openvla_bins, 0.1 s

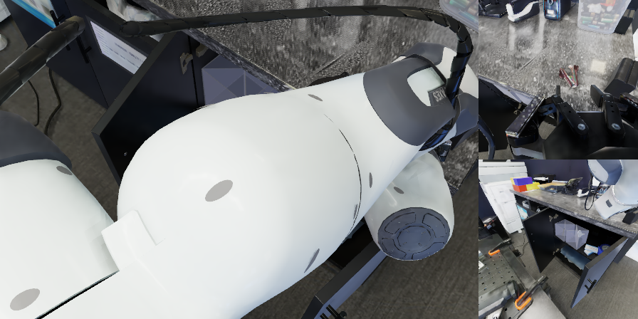R 249 -64 794, 23 -41 88, 96 26 -13, 52. Camera 733, 0 -47 -88

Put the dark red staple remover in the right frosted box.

130 126 135 127 128 127 158
